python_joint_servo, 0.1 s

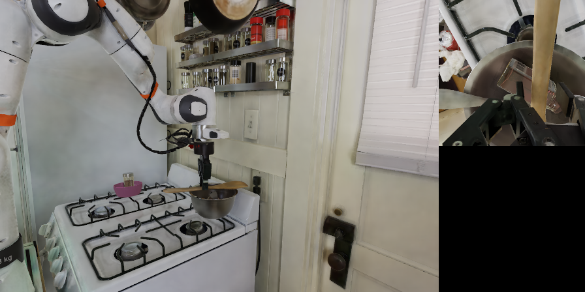R joints 5 15 -1 -118 -5 130 32, 577 21 162, -4 -8 -100, 44 89 -9, 41. Camera 68 -656 451, 64 75 -17, 76 -64 2
arm.servo_j([0.082, 0.268, -0.021, -2.054, -0.091, 2.271, 0.564])
arm.gripper.move(0.041)

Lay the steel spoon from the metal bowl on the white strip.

arm.servo_j([0.082, 0.222, -0.020, -2.019, -0.100, 2.177, 0.538])
arm.gripper.move(0.040)
